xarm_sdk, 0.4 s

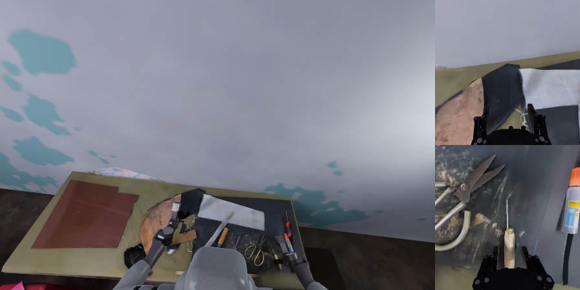R 289 -411 36, 26 6 -97, 22 -97 0, 42. L 532 240 205, 84 -19 -50, -23 -97 0, 68. Camera -61 2 1454, 70 1 -71, 3 -100 1
right.set_servo_cartesian([289.0, -410.7, 36.4, 179.8, -15.1, 12.9])
right.set_gripper_position(503)
left.set_servo_cartesian([532.4, 239.7, 205.3, -179.7, -60.0, -13.4])
left.set_gripper_position(820)

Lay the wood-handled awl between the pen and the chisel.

right.set_servo_cartesian([291.7, -409.4, 25.6, 179.9, -15.1, 12.4])
right.set_gripper_position(304)
left.set_gripper_position(830)
